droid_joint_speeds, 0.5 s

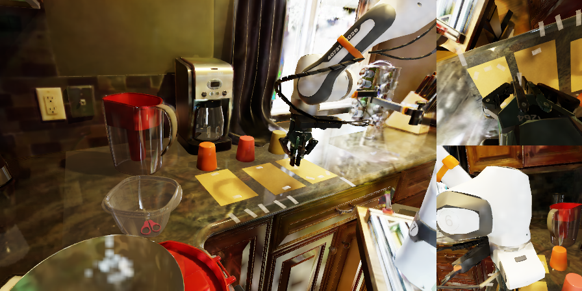R joints -17 -10 -18 -153 -1 142 24, 338 -224 53, 0 7 -100, 86 51 3, 13. Camera 326 593 416, 31 -87 -37, -94 -35 4

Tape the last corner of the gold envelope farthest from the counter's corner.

[-0.07, 0.33, -0.05, 0.32, 0.21, -0.01, 0.22, 1.00]
